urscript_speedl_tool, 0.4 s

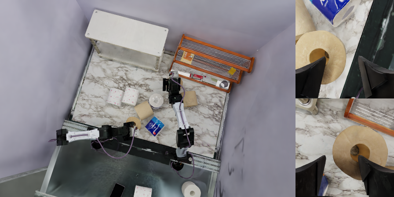R 166 1407 358, -3 69 73, 100 0 4, 70. L -102 1405 18, 73 68 5, 8 -1 -100, 69. Camera 1522, 0 98 18, 100 0 0

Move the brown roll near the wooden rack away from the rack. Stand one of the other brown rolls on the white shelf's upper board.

speedl(in_tool([-0.012, 0.000, 0.033, -0.01, 0.00, 0.00]), a=5) # right
rq_move(171) # right
speedl(in_tool([-0.013, -0.001, 0.034, 0.01, 0.00, -0.01]), a=5) # left
rq_move(172) # left
